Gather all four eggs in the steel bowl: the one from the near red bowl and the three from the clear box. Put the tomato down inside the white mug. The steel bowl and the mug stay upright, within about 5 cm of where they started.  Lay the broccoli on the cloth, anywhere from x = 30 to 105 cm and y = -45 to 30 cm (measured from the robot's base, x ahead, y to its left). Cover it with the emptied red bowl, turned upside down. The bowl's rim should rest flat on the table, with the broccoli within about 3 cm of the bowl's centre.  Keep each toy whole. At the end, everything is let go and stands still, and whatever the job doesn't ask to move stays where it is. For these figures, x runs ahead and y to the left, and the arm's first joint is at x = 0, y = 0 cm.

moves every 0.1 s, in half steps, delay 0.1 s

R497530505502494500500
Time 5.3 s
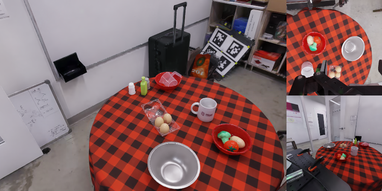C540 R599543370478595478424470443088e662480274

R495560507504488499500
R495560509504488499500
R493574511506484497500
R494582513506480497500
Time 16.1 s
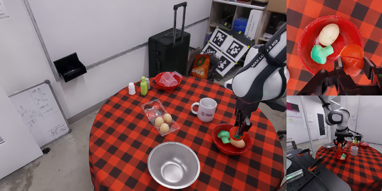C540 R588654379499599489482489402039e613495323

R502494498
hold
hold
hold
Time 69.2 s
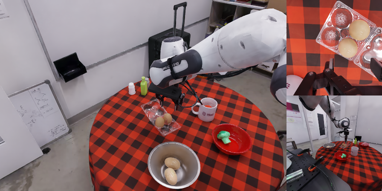C540 R525661424500600500412501548066e579543330

hold
hold
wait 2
R494518499500504502500
R490536501500510502500
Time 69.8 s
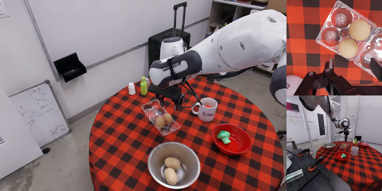C540 R524662423501600499413501549066e578544330

R490554503500510502500
R493566505502508502500
R493566509
R491562511
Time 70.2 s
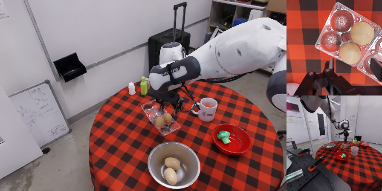C540 R525670422502600498415502552066e578548332

R489550512
R487540512505500503500
R491528507505500505500
R494520503505500505500
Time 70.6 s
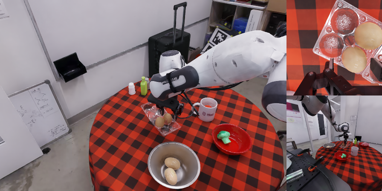C540 R525676422502600498415503552066e579553333

R494512503505502505500
R494506503503502506500
R494502503
R495502505
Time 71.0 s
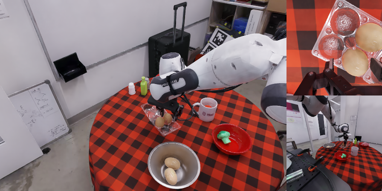C540 R525678422502600498415503552066e579555333

R494502503
R494502503
R496502503503500504460
R500502500502500502460
R502502500502498500460
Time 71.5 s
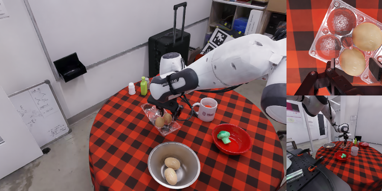C540 R524678423500600499415500553052e579555333

R504502497502498500460
R503502495500498500460
R503502495500498500460
R503502495500498500460
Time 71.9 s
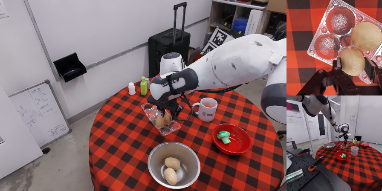C540 R524678423500600500415500553044e579555333

R503502495
R503502495
R503502495
R503502495
R505494493
R507486491
R509474491
R509464489
R510448486
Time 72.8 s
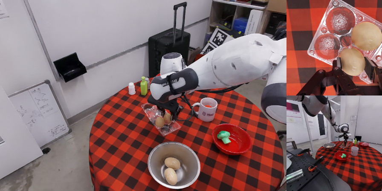C540 R524677423499600500416499554044e578553333

R510436486
R510416486
R512400486
R514394486
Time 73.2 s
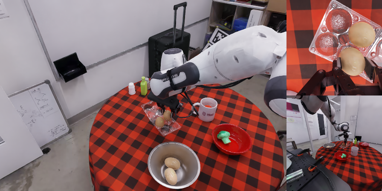C540 R523670424498600501416497554044e578548331

R516392482497496494490
R519418479495496493490
R523446479495496493490
R526470480495496493490
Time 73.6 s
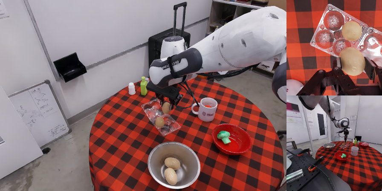C540 R522658424496600502416496554044e579541329

R526484482497496490490
R524486485497496490490
R518484487497496492490
R513480488497498494490
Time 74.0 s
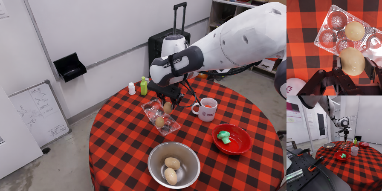C540 R524658422499600501415498553044e579539329

R509482493
R505488495
R504494497
hold
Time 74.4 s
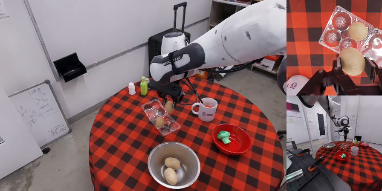C540 R525655421500600500415500552044e579537328

R500504502
R498506502
R496504503
R496504503
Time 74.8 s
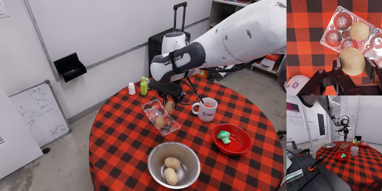C540 R526656421500600499415501552044e579537328

R496504503
R497504505
R497504505
R497504505
R497504505
R497504505
R497504505
R497504505
R497504505
R497502505
R497502505
R497500505
R499500504
hold
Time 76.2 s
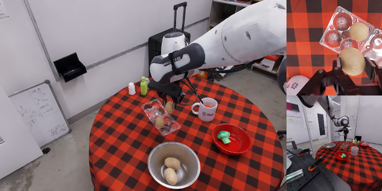C540 R525656421500600500415500552044e579537328

hold
hold
hold
hold
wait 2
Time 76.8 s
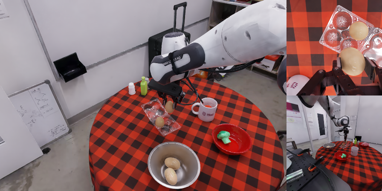C540 R525656422500600500415500552044e579537328

hold
R502500471500486500490
R504498443500474500490
R510496412500460500490
R517490387498452500490
R518482399496462501490
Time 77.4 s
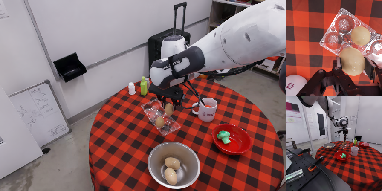C540 R524658416500600502408499540044e578535325

R526474392496460501490
R529472389496456501490
R530474407496464501490
R530474397496460501490
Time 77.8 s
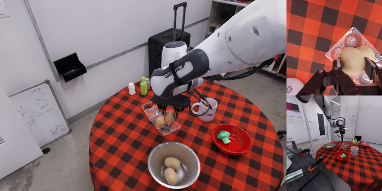C540 R524658405500600502403500523044e577528319

R532474391496454501490
R530476407496464501490
R533476399496460499490
R532476393496456499490
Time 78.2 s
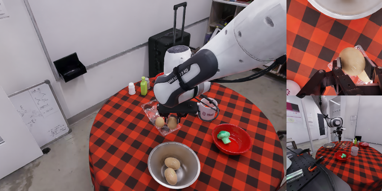C540 R525657395500600501400500505044e579521315

R530478411496464501490
R531476401496460501490
R534476394496456501490
R532476413496464501490
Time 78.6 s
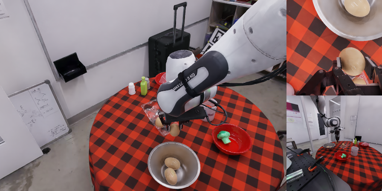C540 R526657384500600501401500487044e580516311

R533476405498460500490
R532476397498456500490
R532478413498462500490
R533476403498460500490
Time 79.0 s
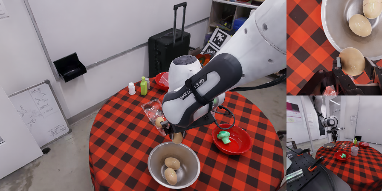C540 R527656373500600501405501469044e583511308

R535476398498456500490
R532476413498464500490
R534490409496462501490
R535504404496458501490
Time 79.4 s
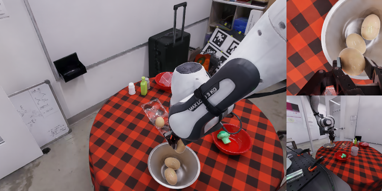C540 R528656363500600501411500454044e585507304

R535508418498464500490
R534532437498474500490
R531546457500482500490
R527556474498488500490
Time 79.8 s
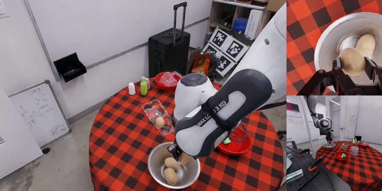C540 R530660354500600500418500442044e584507304

R522562485498492498490
R519560491498494498490
R511552494
R505542495
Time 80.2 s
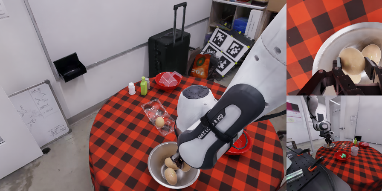C540 R532669352501600500419501441044e582511306

R503530495
R503522495
R505518495
R505518495
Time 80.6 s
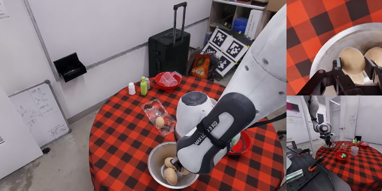C540 R532673352501600500419501441044e580514307

R505520495
R507522495
R507518495
R507512495
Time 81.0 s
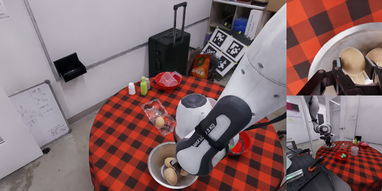C540 R532675353501600500419501441044e579516308

R505506493498496502514
R505502493498496502513
R507500493498496502513
R507500495498496500506
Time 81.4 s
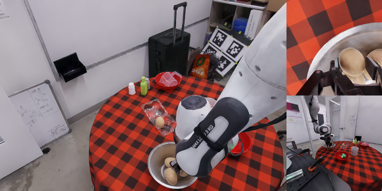C540 R532676352500600500420500440057e579517308

R509500495
R509500495
R507498495
R505498495
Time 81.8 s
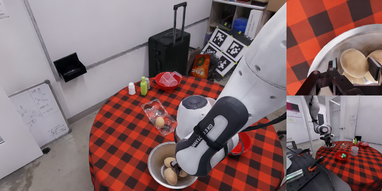C540 R532677352500600499421500439057e579517309

R504496497
R502496498
R502496500
R500496500
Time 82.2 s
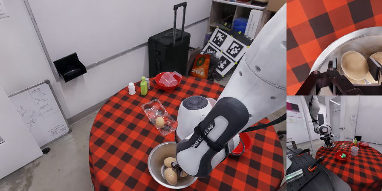C540 R533677352500600499421500439057e579517309

R500496500
R500496500
R500496500
R500496500
R500496500
R500496500
R500496498
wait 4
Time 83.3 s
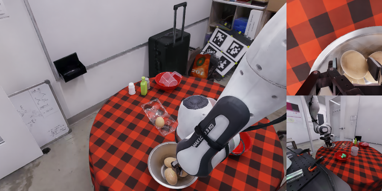C540 R533676352500600499421500439057e579516308

hold
R504492497
R506484497
R505474495
R505466495
R507456495
R510448497
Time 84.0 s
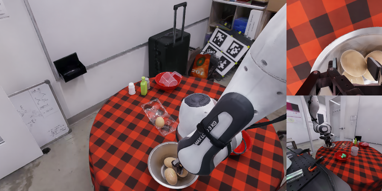C540 R533673351499600499421499439057e581513308

R514436496
R515426494
R507422519
R496420545499498496500
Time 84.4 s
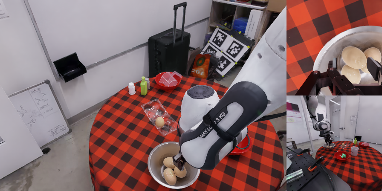C540 R533664352498600500421499438057e585508305

R487442570
R480464588499498496500
R473486597
R468500603499494496500
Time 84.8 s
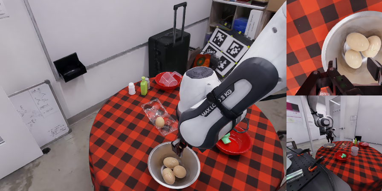C540 R531655361498600500421498438057e588504306

R467512610499492494500
R465520612501492494500
R471524585501494494500
R469526585501492494510
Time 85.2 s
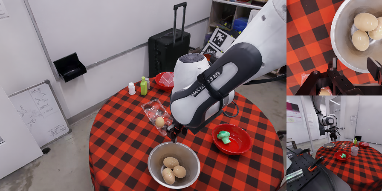C540 R528653375497600500423498437057e587507312

R468524587501492494510
R463522600499492494506
R471520583499494494500
R472522589499492494500
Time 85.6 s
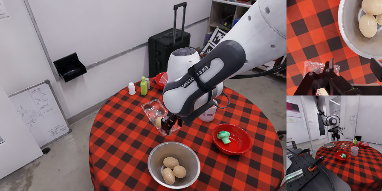C540 R524653385497600499424497435067e586512316

R470524591501492494500
R463526600501492494500
R470526579501492494500
R471534583501494494500
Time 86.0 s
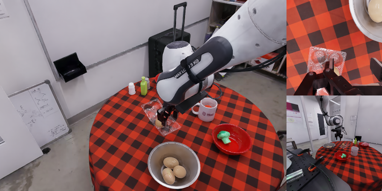C540 R521653396497600500425498434066e584518321

R471540581499494494500
R471540581499494494500
R472540576499494494500
R478538558501494494500
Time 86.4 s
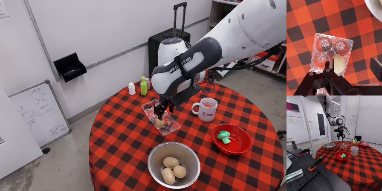C540 R518654405498600499426498433066e583525326

R478538547501496494500
R479538539499496494500
R481536537499496494500
R485534536499496496500
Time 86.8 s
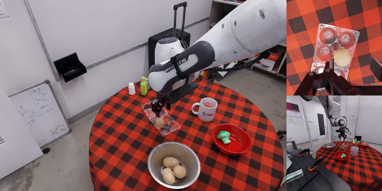C540 R516656410498600500426498432066e582531329

R486532534
R488532530
R487530526499496496500
R487530524499496494500
